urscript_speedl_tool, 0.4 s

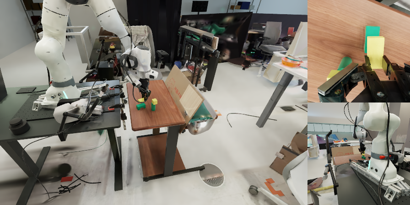R -59 594 879, -1 100 0, -54 0 84, 28. Camera 668, 1 58 81, 100 -1 0

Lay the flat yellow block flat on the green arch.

speedl(in_tool([0.022, -0.011, -0.002, 0.00, 0.00, 0.05]), a=5)
rq_move(255)
